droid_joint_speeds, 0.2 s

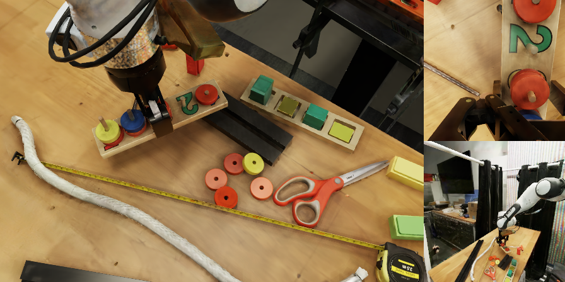R joints -23 43 15 -102 -12 140 15, 631 -93 67, -5 5 -100, 30 95 4, 53. Camera 766 185 555, -31 -34 -89, -74 68 0

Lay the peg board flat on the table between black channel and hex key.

[-0.15, 0.13, 0.12, -0.08, -0.24, 0.15, -0.86, 0.84]
